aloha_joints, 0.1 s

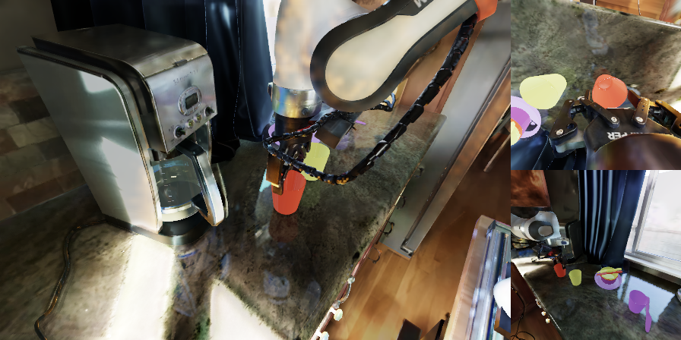R joints 1 2 18 -135 -1 138 10, 477 162 78, -1 1 -100, -16 99 1, 88. Camera 242 518 426, 55 -58 -60, -73 -68 0
[0.013, 0.041, 0.308, -2.362, -0.025, 2.414, 0.167, 1.00]

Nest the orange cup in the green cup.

[0.013, 0.041, 0.308, -2.362, -0.025, 2.414, 0.167, 0.55]
